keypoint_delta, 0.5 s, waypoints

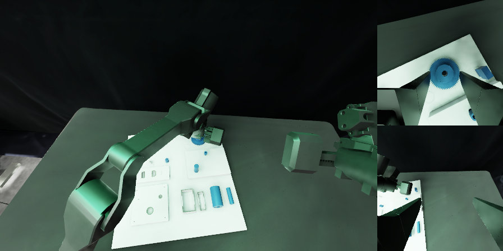R 253 275 173, 6 65 75, 100 2 -10, 86. L 34 510 369, 14 89 43, 95 0 -33, 47. Camera 558, -1 78 63, 100 1 0

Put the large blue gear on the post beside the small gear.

R500500500 L499500501506498500497499502
